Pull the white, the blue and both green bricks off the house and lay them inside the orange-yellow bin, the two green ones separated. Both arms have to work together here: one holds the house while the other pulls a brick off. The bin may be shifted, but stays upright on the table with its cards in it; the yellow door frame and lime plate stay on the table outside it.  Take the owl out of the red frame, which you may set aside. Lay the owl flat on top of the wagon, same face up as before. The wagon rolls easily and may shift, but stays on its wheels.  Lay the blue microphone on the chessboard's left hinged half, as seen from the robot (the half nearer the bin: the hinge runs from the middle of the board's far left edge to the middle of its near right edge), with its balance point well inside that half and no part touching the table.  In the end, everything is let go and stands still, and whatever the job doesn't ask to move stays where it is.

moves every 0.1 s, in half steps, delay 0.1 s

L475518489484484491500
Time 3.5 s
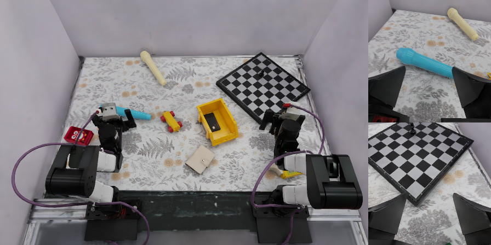C560 R597712382519527594598498481091 L431708386485514598599494516092

L450536475469470484500
L423536455456452475500
L403526444451436468500
L394514436449426467500
L392518426448422466500
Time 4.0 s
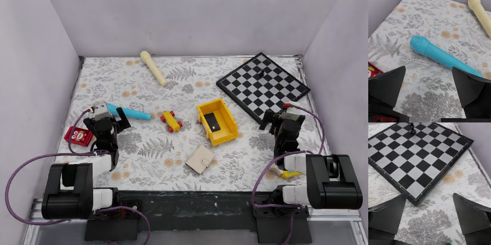C560 R597712382519527594598498481091 L422710381470532590593489535092

L392526420444418467500
L392528418444416470500
L392520426450416473500
L393520434456414478500
L395526447462418483500
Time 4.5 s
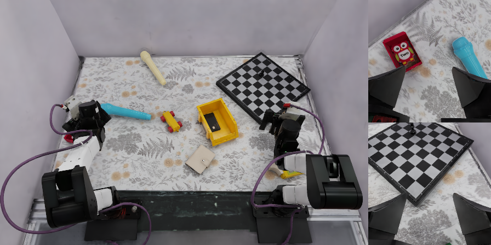C560 R597712382519527594598498481091 L401711371444561556564489576092

L399526461468420488500
L425524477477440493500
L447518491486460498500
L472504492493476502500
L481492494496486505500
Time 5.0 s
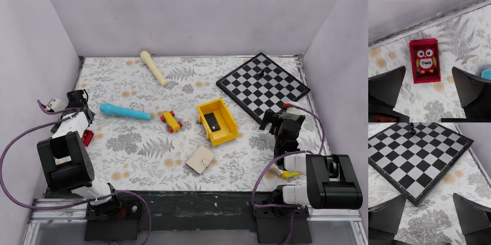C560 R597712382519527594598498481091 L387718368437574522533500594092

L481484494499488507500
L483482496499490507500
L483484496499490507500
L483486496499490507500
L485488495499492507500
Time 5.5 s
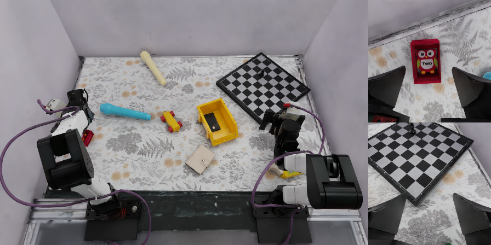C560 R597712382519527594598498481091 L387718368436574520530501595092

L491494495499494504500
L495498496
hold
hold
hold
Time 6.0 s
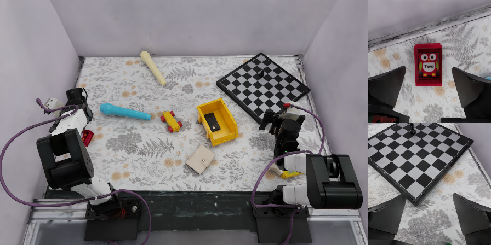C560 R597712382519527594598498481091 L385717367433573517527502596092

hold
L494526500503498500500
L486552501503494500500
L492572503503498500500
L502584504
L503560505
L498532509506500502500
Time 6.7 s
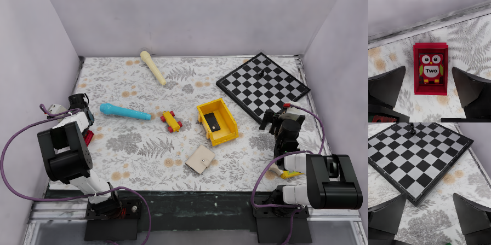C560 R597712382519527594598498481091 L384727366434574513525505597092

L497510510509500502500
L498504509506500502500
L499504504
L500506503
L500506503
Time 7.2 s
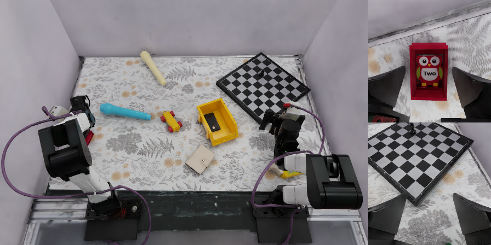C560 R597712382519527594598498481091 L383729367434573514525503597092

L500504503
L502504501503502500460
L503506497500502500460
L504506495500502500460
L503504497498502499460
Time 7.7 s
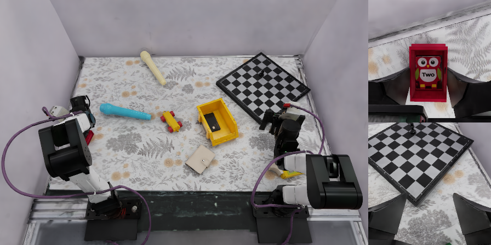C560 R597712382519527594598498481091 L383729367433572516525502597063

L504504495498502499460
L505504497500502497460
L514466499
L524430502500506497490
L537408497500502497490
L542392497504498498490
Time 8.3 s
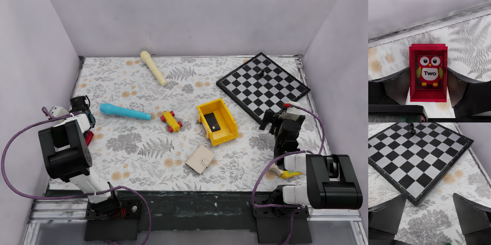C560 R597712382519527594598498481091 L384727366433573515524503597063

L579424481504492498490
L608466453501488498490
L631510449496492499490
L634538451496494502490
L596556471497496503490
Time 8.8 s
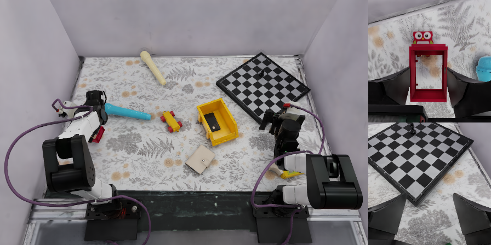C560 R597712382519527594598498481091 L402718365434573519526498597063

L559564490503498503490
L512556486497494503490
L490538484496492505490
L484512494499494504490
L490504497
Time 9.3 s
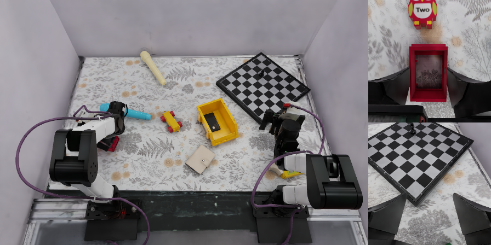C560 R597712382519527594598498481091 L412729361434573517526501597063

L494504495499498502522
L495504493497498500522
L497504492496498502521
L497500495
L498500496
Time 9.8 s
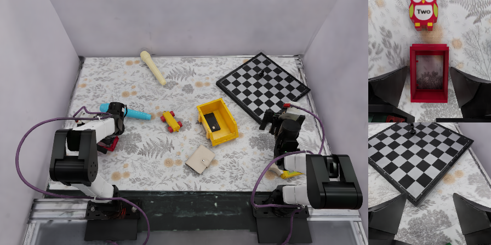C560 R597712382519527594598498481091 L411730361433573517525501597084

L498498496
L497496497
L497462497
L495428496497502500500
L490402512504504498500
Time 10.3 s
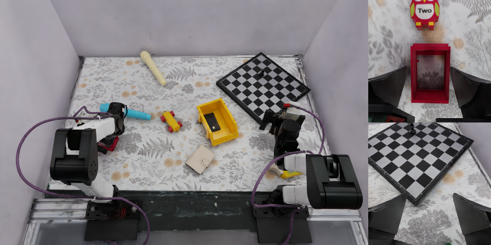C560 R597712382519527594598498481091 L411729361433573515525503597084

L484388525510508498500
L450426536507512498500
L421468543501516498500
L390502540497514497492
L376510552498516499492
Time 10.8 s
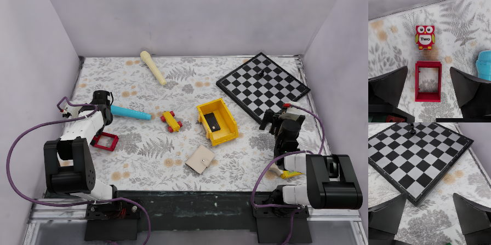C560 R597712382519527594598498481091 L400716364432572516523500597083

L402518540500512497492
L428518528501508498500
L467506527506510500500
L491498529508512499500
L502494531510512498500
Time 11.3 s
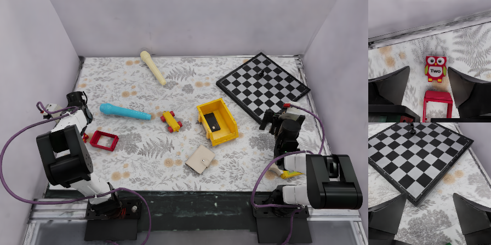C560 R597712382519527594598498481091 L383721363432573509520506598075

L505496528510510498500
L506496526508510497500
L506496526508510497500
L506496521508508497500
L503496515507506498500
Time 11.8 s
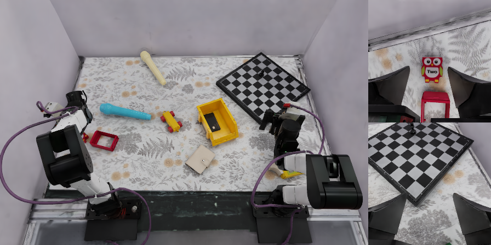C560 R597712382519527594598498481091 L383720365433573513523504597075

L502496510
L500498503
hold
hold
L501498496
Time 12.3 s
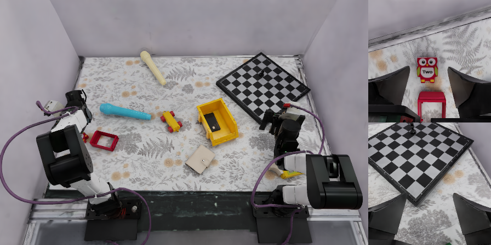C560 R597712382519527594598498481091 L383720368434573517526501597075

L501500496
L501500496
L500498494
L501498496
L500496497
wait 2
